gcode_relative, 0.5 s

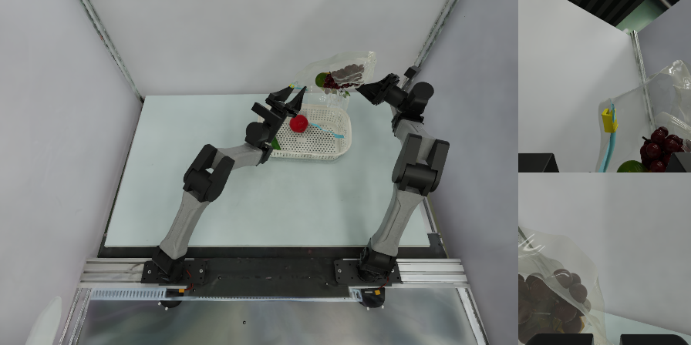R 561 -317 239, 69 72 10, 66 -57 -49, 0. L 508 -103 306, 53 -52 67, -63 -77 -9, 28. Camera -177 1 955, 50 3 -87, 0 -100 -3

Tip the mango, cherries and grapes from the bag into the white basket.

T1 G91 G1 X2.2 Y-2.6 Z3.7 A-0.4 B-0.5 C-1.0 S0.0
T2 G91 G1 X3.7 Y0.8 Z-9.5 A-0.1 B1.1 C-0.6 S0.0
